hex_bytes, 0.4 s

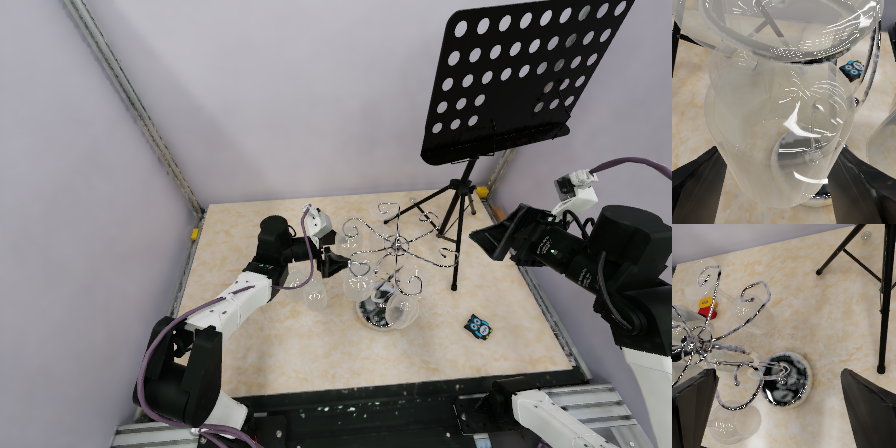R 296 444 334, -34 32 88, 89 41 19, 86. L 18 599 407, 97 6 22, 22 -5 -97, 69. Camera 845, -1 77 64, 100 2 0

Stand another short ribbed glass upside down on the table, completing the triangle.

8008008008008008000198097FE8067F87FA80165A
